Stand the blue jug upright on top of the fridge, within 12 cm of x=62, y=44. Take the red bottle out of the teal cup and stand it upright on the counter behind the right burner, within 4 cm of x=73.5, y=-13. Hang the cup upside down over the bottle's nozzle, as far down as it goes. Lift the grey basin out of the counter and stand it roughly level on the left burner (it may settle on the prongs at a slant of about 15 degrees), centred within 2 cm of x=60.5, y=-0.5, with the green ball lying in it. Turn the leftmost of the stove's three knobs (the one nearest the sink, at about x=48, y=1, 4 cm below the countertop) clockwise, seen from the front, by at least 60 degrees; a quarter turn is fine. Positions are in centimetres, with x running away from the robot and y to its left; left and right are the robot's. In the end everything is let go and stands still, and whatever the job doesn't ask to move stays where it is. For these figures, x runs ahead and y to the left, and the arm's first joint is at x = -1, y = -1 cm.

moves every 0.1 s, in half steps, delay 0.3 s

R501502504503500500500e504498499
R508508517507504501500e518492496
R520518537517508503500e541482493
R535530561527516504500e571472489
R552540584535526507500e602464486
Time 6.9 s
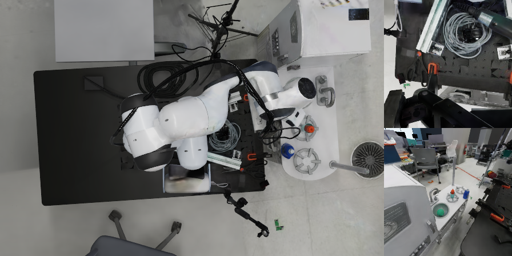C588 R576869256474593473485523596088e482773248

R570548599541536513500e636458487
R587558608544546516500e667460490
R605572607542556520500e692466496
R621588600538566521500e714480506
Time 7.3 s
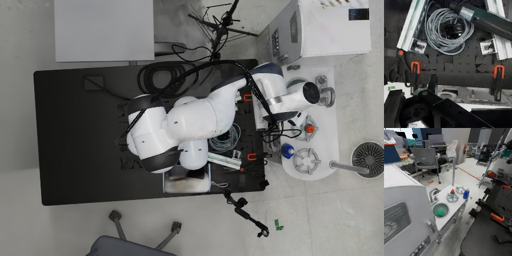C588 R581874266472595490493508599088e490770247

R637608584531574523500e726496518
R650630563524582524500e735518530
R657654533513588524500e736540542
R660678500501592524500e732564552
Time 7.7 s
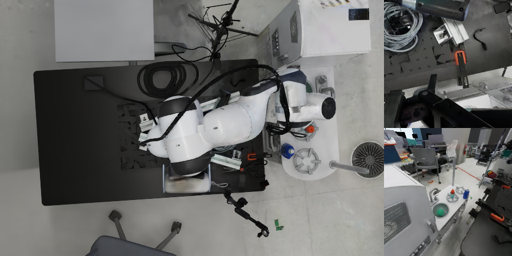C588 R594885280466592520522487597088e514767247

R657700463490594521500e720586564
R649714426477594517500e705606573
R608658438479566513500e644584560
R598658414472564508500e627596563
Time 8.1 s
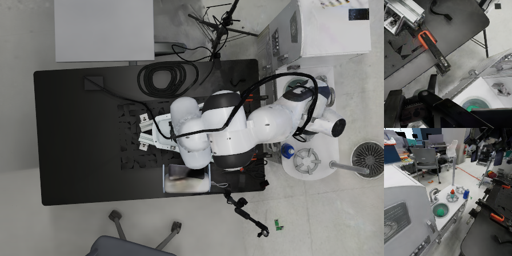C588 R615908282471587541564486576088e543772252

R594656390465566504500e614604567
R594662356458572500500e610618571
R583664328452570497500e604632574
R572650317449562494500e593638574
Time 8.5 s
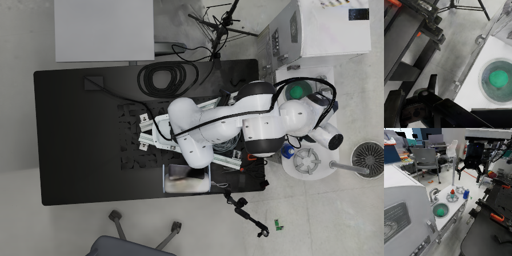C588 R630937266483591537589499545088e567787261

R563628319448554493500e576636571
R556598338452544491500e559624565
R550572363456536490500e542608557
R544548394465526490500e528586545
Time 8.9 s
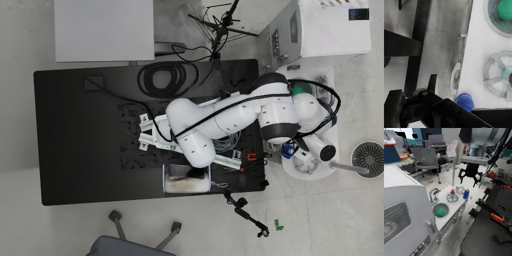C588 R637956243492597521598504518088e578801268

R536528428475518491500e517560534
R529512461484512493500e508536523
R521502482492508494500
R517496492496506496500
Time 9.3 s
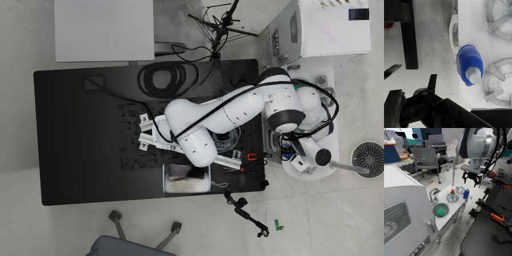C588 R641966224498600502600502503088e584814274

R514494497499504496500
R513496496
R511496497
R509496497
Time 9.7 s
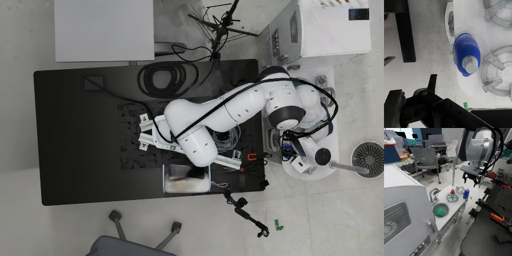C588 R643966222499600501600501502088e585817275

R504498499
hold
hold
hold
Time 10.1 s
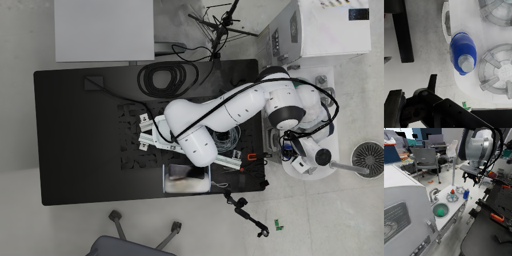C588 R644966222500600501600500500088e585817276

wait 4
R500526500
R499554499
R499588499
R499616499
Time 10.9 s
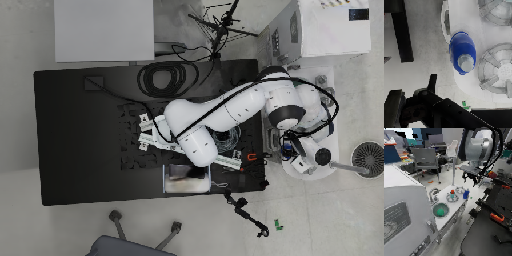C588 R644966222500600500600500500088e585819276

R500622494
R503618492
R507588493501494499500
R511562497503494497500
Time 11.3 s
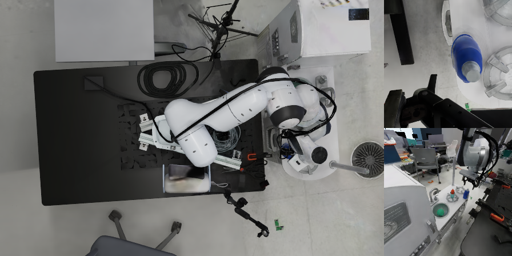C588 R642978222499600499600501498088e588826276

R516534502503494497500
R516516504506494497500
R513506507506496497500
R508504506506496497500
